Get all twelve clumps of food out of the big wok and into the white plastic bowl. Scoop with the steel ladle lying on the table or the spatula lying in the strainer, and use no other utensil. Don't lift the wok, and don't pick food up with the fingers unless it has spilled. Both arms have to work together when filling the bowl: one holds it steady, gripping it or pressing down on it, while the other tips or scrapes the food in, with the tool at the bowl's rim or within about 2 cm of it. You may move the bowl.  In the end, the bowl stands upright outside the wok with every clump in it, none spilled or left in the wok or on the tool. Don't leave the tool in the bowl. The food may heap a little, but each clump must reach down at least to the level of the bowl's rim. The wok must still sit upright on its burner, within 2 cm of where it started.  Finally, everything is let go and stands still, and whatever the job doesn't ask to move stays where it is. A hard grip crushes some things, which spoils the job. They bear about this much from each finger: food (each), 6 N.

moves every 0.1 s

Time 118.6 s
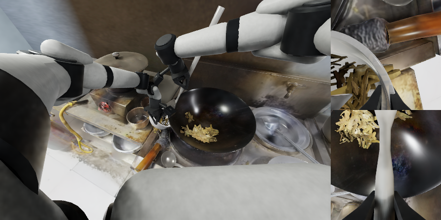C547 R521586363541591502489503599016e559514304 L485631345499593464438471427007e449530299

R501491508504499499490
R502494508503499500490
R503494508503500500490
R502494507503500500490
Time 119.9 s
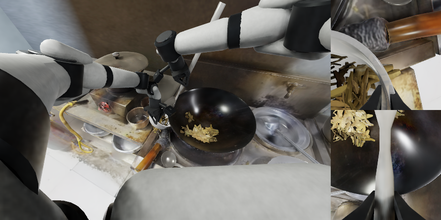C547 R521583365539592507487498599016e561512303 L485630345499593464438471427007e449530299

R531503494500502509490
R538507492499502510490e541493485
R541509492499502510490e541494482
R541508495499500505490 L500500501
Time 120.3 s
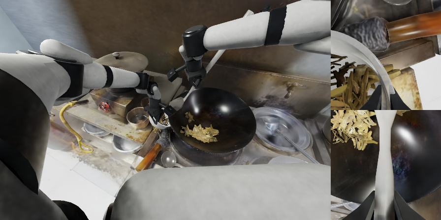C547 R535585363527596506488497599016e576511298 L485630346499593464438471427007e449530299

R538506499498499501490
R532509499498499500490 L499500502
R531513499497497497490 L498500507501501500494
R535515501497495494490 L497500513503502501494
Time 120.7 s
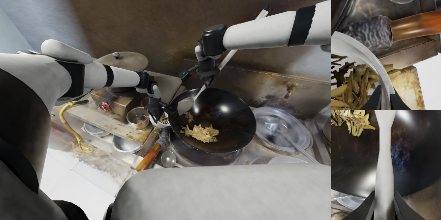C547 R547587365529596507483498598016e583510295 L485630348499594465438472427007e449530300

R530513501497496495490 L497500512503502501494
R532512502497497495490 L498500509
R534513503497496494490 L499500508501502500494
R530512502497497495490 L498501506
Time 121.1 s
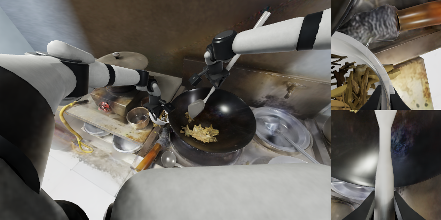C547 R559591367536593507476502597016e586511293 L484630352498595468437474427007e451531300

R531514501497497495490 L499501502
R532515502497496494490
R528513501498497495490 L498500500
R530515500497497494490 L498500501
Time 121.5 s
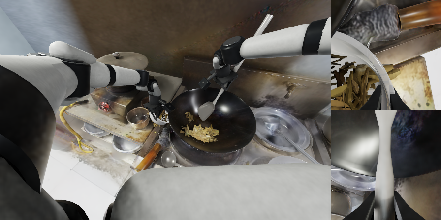C547 R570595369543590507471506595016e588512292 L484630352498595468436474427007e451531301

R532516501497495494490
R528514501497497495490
R528517498497497495490
R530520499497496494490
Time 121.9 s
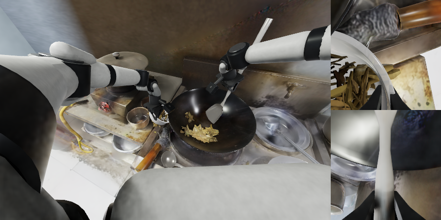C547 R579599371548587509466510593016e589514292 L484630352498595468436474428007e451532301

R524517499497498496490
R519521496498500497490
R512523496
R510523496499499499490
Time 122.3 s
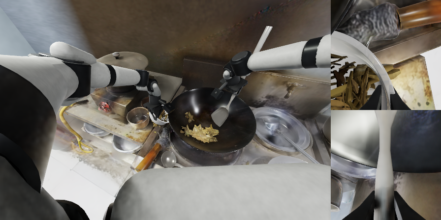C547 R587605372552585509464512592016e590517293 L484630352498595468436474428007e451532301

R507521495499500498490
R503519495
R500516496499500498490
R501512495500502500490
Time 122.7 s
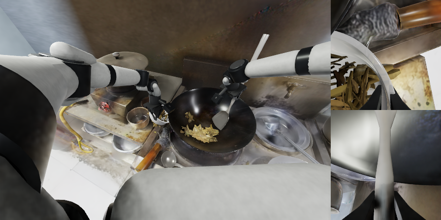C547 R589612371554584509464513592016e590521294 L484630352498595468436474428007e451532301

R502511494500503502490e506508499
R502510493499504503490e507508498
R503508493499504502490
R504510491498504502490
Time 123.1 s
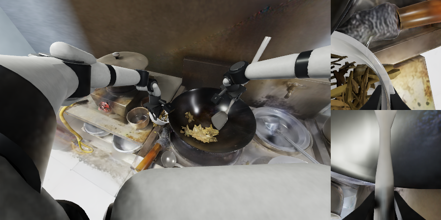C547 R589614371552585509466511593016e591523294 L484630352498595468436474428007e451532301

R503510491498504504490
R503508492498504503490
R503505494
R500504495
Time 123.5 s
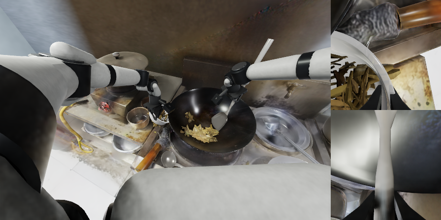C547 R590615370550586507468511594016e592524294 L484630352498595468436474428007e451532301

R500504495
R501504495
R501503496
R501502497
R501502498
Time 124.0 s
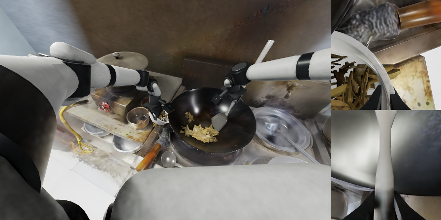C547 R590616370549587506469511594016e592524294 L484630352498595468436474428007e451532301

hold
hold
hold
hold
R501501499501499501490
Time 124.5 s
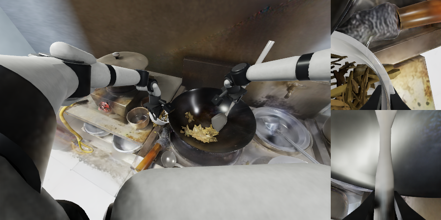C547 R590616369549587506469511594016e593524294 L484630352498595468436474428007e451532301

R502502499501499502490
R505508498501500507490
R507513496501501512490
R507517494500501514490
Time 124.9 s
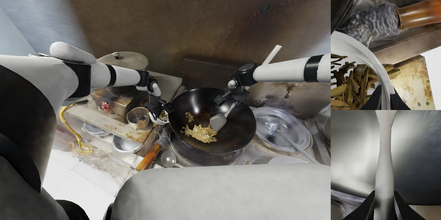C547 R592619368539592507469506595016e596525291 L484630352498595468436474428007e451532301

R504519493499501514490
R497518494499500512490
R490518495499499510490
R483515497499496508490
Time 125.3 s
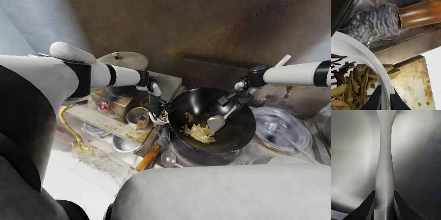C547 R594624367527596506471502596016e599527289 L484630352498595468436474428007e451532301

R482513498499495507490
R483509499499496505490
R486508499499497504490
R486508501499496505490
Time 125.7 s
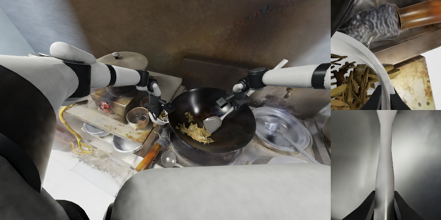C547 R591627367521597506467501594016e599529290 L484630352498595468436474428007e451532301

R485509501498496505490
R486507501499496504490
R487506500499497504490e501507501
R488507500499497504490
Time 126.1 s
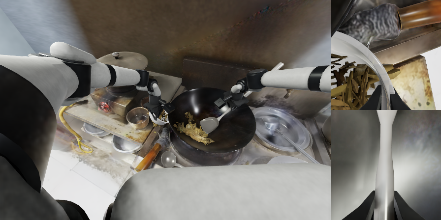C547 R587629368516599506465500594016e599531290 L484630352498595468436474428007e451532301

R492504499499497503490
R495501499
R496500500
R497499500
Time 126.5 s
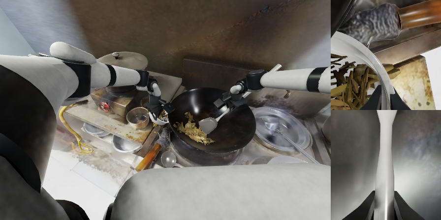C547 R586630368515599505464500593016e600532290 L484630352498595468436474428007e451532301

R497499500
R497499501
R497499501
hold
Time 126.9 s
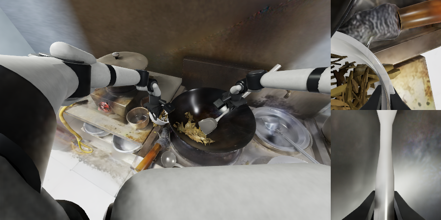C547 R586630367514599505463500593016e599532290 L484630352498595468436474428007e451532301

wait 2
R499502501500500501490 L500499495
R498505502499500503490 L500499490499498500494
R496511501498500507490 L501499478497496500494
R496515500498500510490 L501498473496493500494
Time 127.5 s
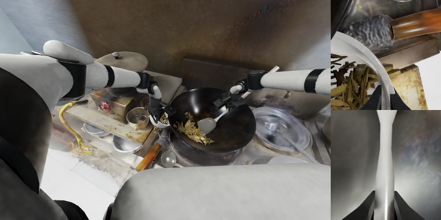C547 R585632368508600503462500593016e599535291 L485631346499593464438471427007e449530299

R494518497497501512490 L502497468496492500494
R493516497498501512490 L503497469496492500494
R492511497499501509490 L502497480497495500494
R489508497500500507490 L502498486498496500494e490498495
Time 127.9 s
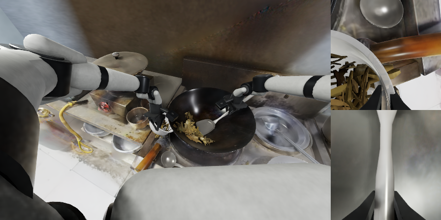C547 R585637367496600500464499593016e600539291 L487630335502591459444467424007e445527297

R486506497501500507490 L503499485499495500494e489499494
R489506497501501506490 L504499483498496500494
R491505497500501505490 L502500486498497500494
R489503497500500504490 L501500489499497500494
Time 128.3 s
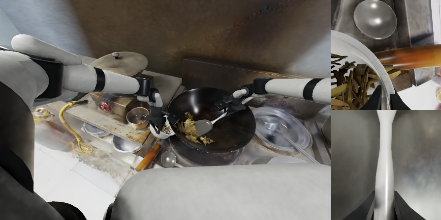C547 R583639366491600500465496594016e600540291 L489630330504590457447466423007e443527295

R487501497501500503490 L500500492
R487500496501500503490 L500499494499498500494
R489499496 L501499495
R491499498501501502490 L500499495
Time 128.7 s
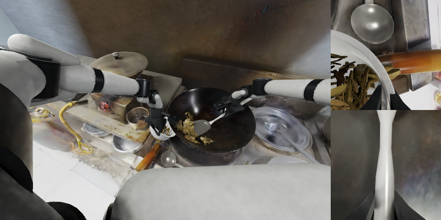C547 R581639365488599501466495594016e601540290 L489630328505590456448465422007e442526295

R490499498 L500499497
R488498497
R489499498
R490500499
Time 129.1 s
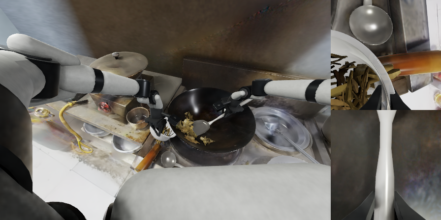C547 R579639364488599501467495594016e602539290 L489630327505590456448465422007e442526295

R493500500
R493500500
R493500500e502502498
R494500500
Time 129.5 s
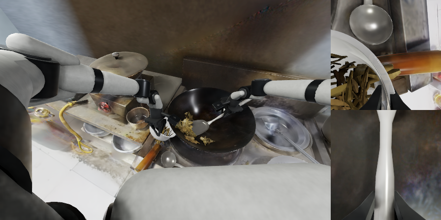C547 R577638364487599502466494594016e602539290 L489630327505590456448465422007e442526294

R498499500
R504500499
R504500499
R504500500
R504500499
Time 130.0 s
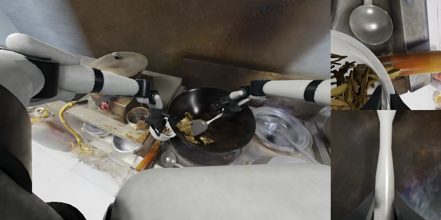C547 R577638364486599502466493594016e602540289 L489630327505590456448465422007e442526294

R502500499
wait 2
R498499500502500499490 L499500502
R496498500503500499490 L498500505
R491496501505500500490 L497500508501501500494
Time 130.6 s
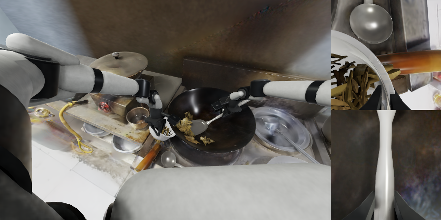C547 R577638364487599504468492594016e602539289 L488630328505590457449465421007e442526295

R490495501506501500490 L496500511502502501495
R488495502505501500490 L499499509501503500494
R486494504504500501490 L500498506
R485494504504500502490 L500499504
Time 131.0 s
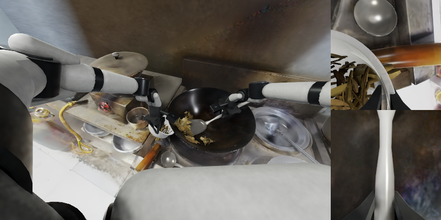C547 R575638363489599509470488595016e603538287 L487630331504591458448466422007e442526295

R485494503504500503490 L499500504501502500495
R488493502503500502490 L499499504
R490493503503500502490 L501499503
R490493504503500502490 L501499502
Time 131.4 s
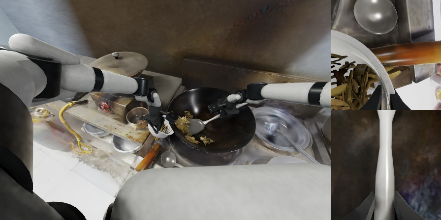C547 R572638363487599511471486595016e604538287 L487630331503591458448466422007e442526295

R491494504502500502490 L501499502
R493495504 L501499503
R495495504 L501499502
R495495503
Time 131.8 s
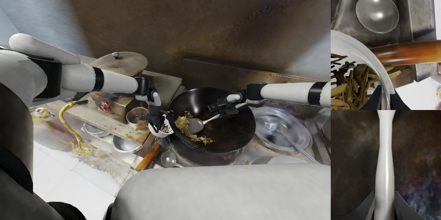C547 R572638363487599511472486595016e604538287 L487630332503591459447467422007e442526295

R495495503
R495495504
R495495504
R496496503
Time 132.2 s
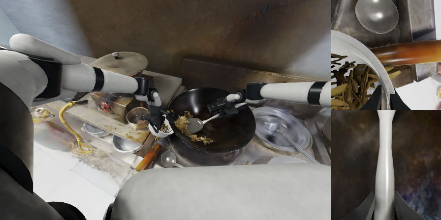C547 R571637363486598511471485595016e604538287 L487630332503591459447467422007e442526295

R498497502
hold
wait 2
R498499500 L499500503
R497500499500499501490 L499500505500501500495
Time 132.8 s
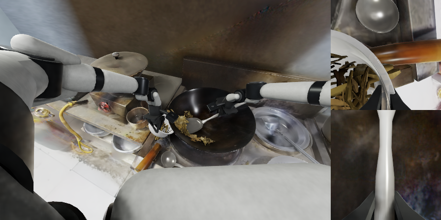C547 R570637363486598512471485594016e604538287 L487630332503591459447467422007e442527295

R492501498499499503490 L498500509501502500495
R488502497499499504490 L498500510502502500495
R489503496498500506490 L498499508
R490504496498500506490 L499499505501501500495
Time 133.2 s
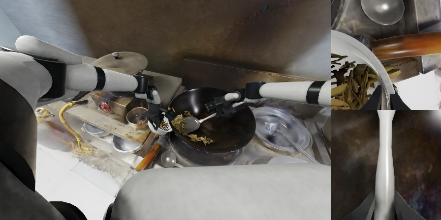C547 R566636363479597511470483594016e603538287 L486630336502592461445468423007e443527296

R494505496498500504490 L500500503
R496505496498501504490
R494504496499501505490
R493504496499500505490
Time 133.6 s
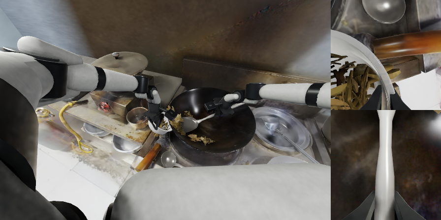C547 R564637363474596510472483594016e604539287 L486630337502592461445468423007e444528296

R497503496
R498503497
R498503497498501502490
R498503497
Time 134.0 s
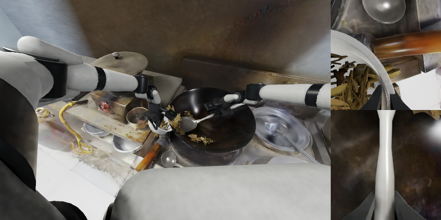C547 R562637362471595509472483595016e604540287 L486630337502592461445468423007e444528296

R499503497
R501503497
R501503497
R501503497
R501502497
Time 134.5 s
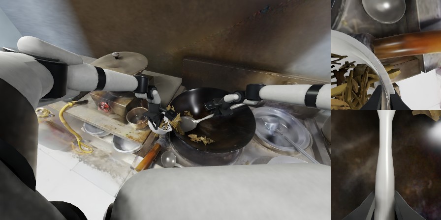C547 R562637362470595509473483595016e604540287 L486630337502592461445468423007e443528296

R500502498
R500502498
R500501498
R500501498
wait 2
L501499494499499500495
L503499489498498500495
L505499483497497500495
L503499484498496500495
L502498487499496500495
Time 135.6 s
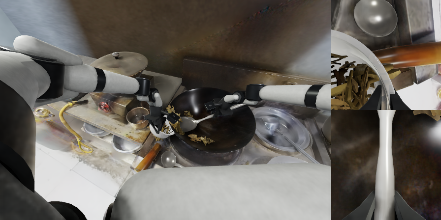C547 R562637362470595509473483595016e604541287 L488630331503590457446466423007e443527295

L502498490499496500495
L502499491499497500495
L501499494
L500499494500498500495
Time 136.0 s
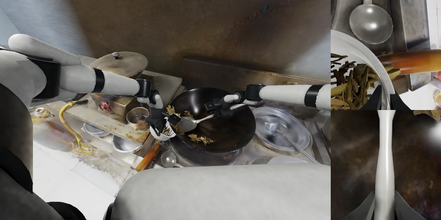C547 R562637362470595509473483595016e604541287 L489630328504590456448465423007e442526295

L501499494500497499495
L501499493499497499495
L500500493499497500495
L500500495
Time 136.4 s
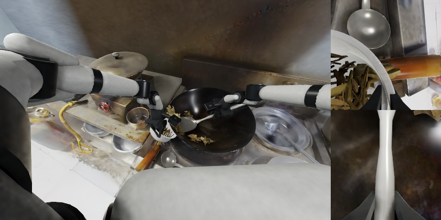C547 R562637362471595509473483595016e604541287 L490630325506589455449464422007e441526294

L500500498
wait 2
L498499504501500500495
L497499508
L494500519503503501495
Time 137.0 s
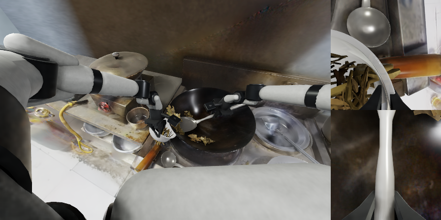C547 R562637362471595509473483595016e604541287 L489630326506589455450464421007e441526294

L493500527504506501495
L495499528504507500495
L495500524503506500495
L496501514502503501495
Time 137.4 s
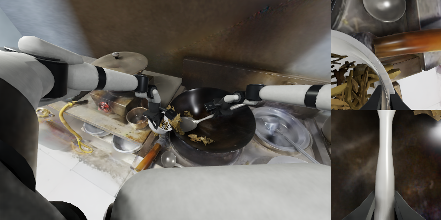C547 R562637362471595509473483595016e604541287 L485630338501592461444469423007e444528296

L498501508
L500500507501502500495e499506501
R499499501501499500490 L499499505e498505500
R499499503502498500490 L499500500
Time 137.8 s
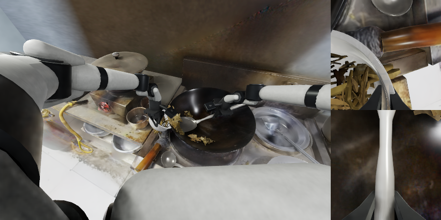C547 R562637362471595509473483595016e604541287 L485629341500593463443470424007e444529297

R496498507505495501490 L498501498
R494497510507494502490 L499500498
R494498509506495502490 L499500498
R493497509505496502490 L499500498
